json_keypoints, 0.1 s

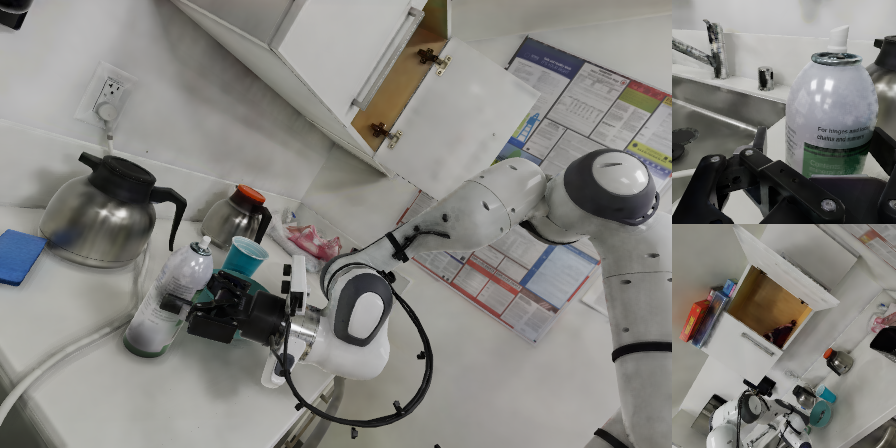R 486 462 110, 51 85 -11, 86 -52 1, 87. Camera 68 667 380, 70 -70 -14, -53 -65 54
{"arm": {"points": [424.8, 360.0, 124.0, 440.4, 489.8, 110.0, 532.5, 434.3, 110.6]}}

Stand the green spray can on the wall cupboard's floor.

{"arm": {"points": [431.0, 364.2, 111.3, 449.6, 491.8, 94.8, 535.2, 440.2, 94.6]}}
